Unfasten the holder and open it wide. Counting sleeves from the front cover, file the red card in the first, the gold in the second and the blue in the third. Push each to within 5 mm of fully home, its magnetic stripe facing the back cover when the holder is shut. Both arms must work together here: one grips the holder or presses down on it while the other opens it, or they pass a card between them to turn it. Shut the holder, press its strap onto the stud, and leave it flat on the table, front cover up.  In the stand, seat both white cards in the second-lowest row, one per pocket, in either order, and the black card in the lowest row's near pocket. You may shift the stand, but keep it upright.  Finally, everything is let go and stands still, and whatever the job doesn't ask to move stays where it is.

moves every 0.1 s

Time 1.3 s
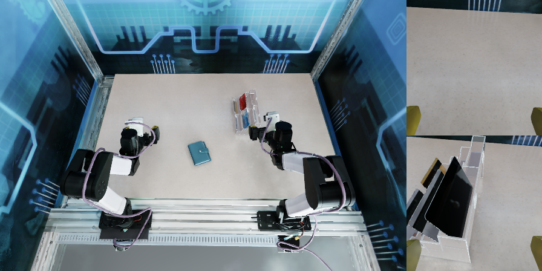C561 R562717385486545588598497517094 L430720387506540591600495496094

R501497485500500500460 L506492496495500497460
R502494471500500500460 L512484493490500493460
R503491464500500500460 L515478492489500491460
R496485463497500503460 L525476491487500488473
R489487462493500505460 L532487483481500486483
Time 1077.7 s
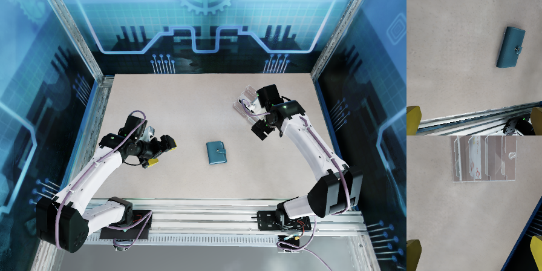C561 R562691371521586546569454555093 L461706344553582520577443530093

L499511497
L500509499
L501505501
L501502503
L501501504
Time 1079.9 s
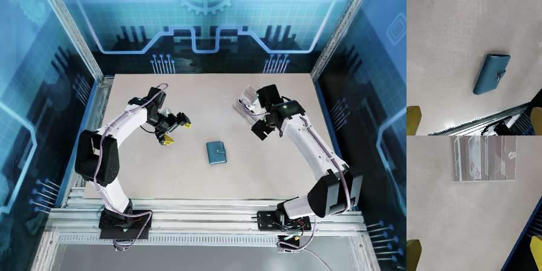C561 R562691371521586546569454555093 L475713371558582499575447539093

L533504516484502497500
L534505512483502497500
L535508509482501497500
L536510508481500498500
L536510506481500498500
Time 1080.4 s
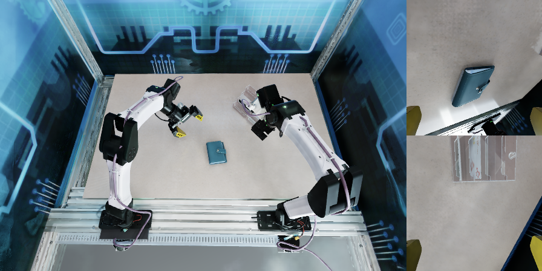C561 R562691371521586546569454555093 L488718382561578487575449543093

L538511503480501498500
L538513500480501498500
L536513498480500499500
L534514495480500499500
L530512492480500500500
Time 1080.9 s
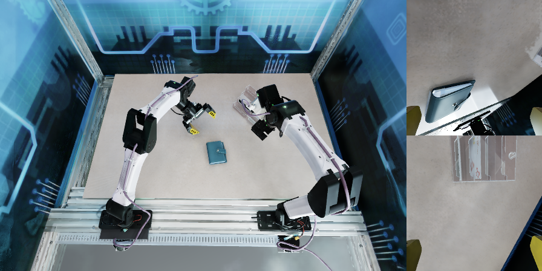C561 R562691371521586546569454555093 L502725388563573475574452547093

L526510490481500500500
L521508487482500501500
L517506484483500502500
L512503483485499502500
L507504481486499503500
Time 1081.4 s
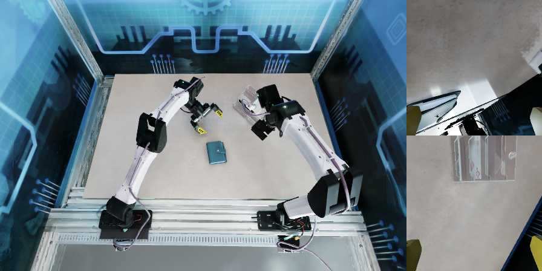C561 R562691371521586546569454555093 L510729390565570469573454550093

L503506481488499503500
L502508484490499503500
L503510485490499502500
L503513485491499502500
L504512487492500502500
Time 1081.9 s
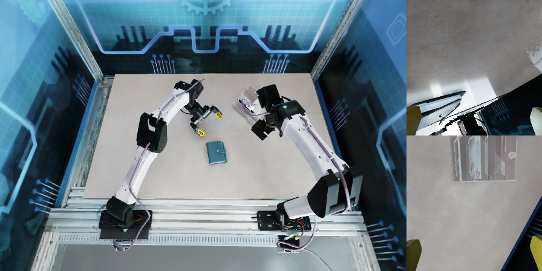C561 R562691371521586546569454555093 L509731388564569466574458553093

L504509489493500502500
L505503490494500501500
L505503490494500501500
L505502490494500501500
L505502490494500501500
L505502491494499501500
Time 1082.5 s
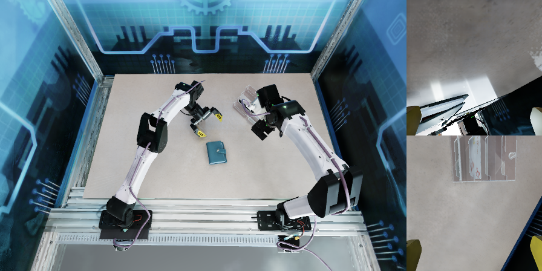C561 R562691371521586546569454555093 L509733388564569465574459553093

L504501491495499501500
L502500492496499501500
L500500494497500501500
L498500496497500501500
L497500497
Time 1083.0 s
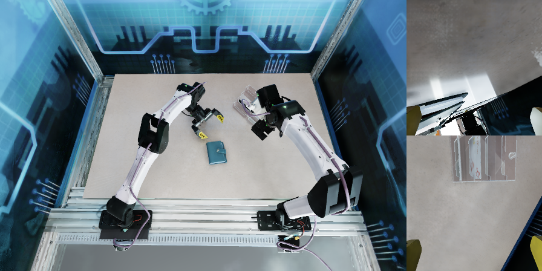C561 R562691371521586546569454555093 L510733386563568463574461555093

L498500499
hold
hold
hold
hold
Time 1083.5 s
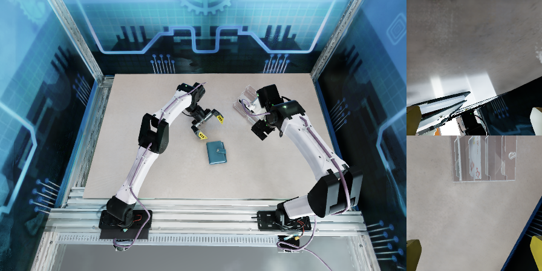C561 R562691371521586546569454555093 L510733385563568462574462555093

hold
hold
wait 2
L495500500
L491500499
L489500498
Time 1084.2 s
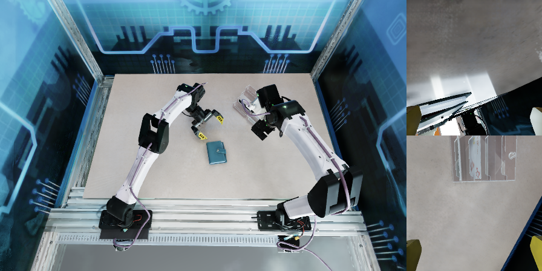C561 R562691371521586546569454555093 L510734384562567460575464556093

L487498498
L488490503505500498500
L487491504506500499500
L486491505506500500500
L486491506506500500500
